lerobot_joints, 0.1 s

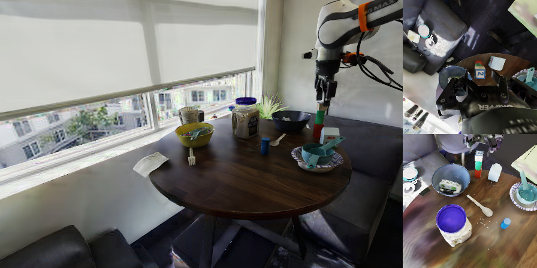R joints 15 5 -41 -101 -4 109 -60, 536 -268 155, 0 -13 -99, -61 79 -11, 70. Camera 295 642 374, 68 -63 -37, -70 -71 -7
{"j1.pos": 15.4, "j2.pos": 5.1, "j3.pos": -40.6, "j4.pos": -101.2, "j5.pos": -4.3, "j6.pos": 108.7, "j7.pos": -60.1, "grip.pos": 80}

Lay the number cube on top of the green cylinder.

{"j1.pos": 15.4, "j2.pos": 5.3, "j3.pos": -40.6, "j4.pos": -100.5, "j5.pos": -4.2, "j6.pos": 107.9, "j7.pos": -60.5, "grip.pos": 80}
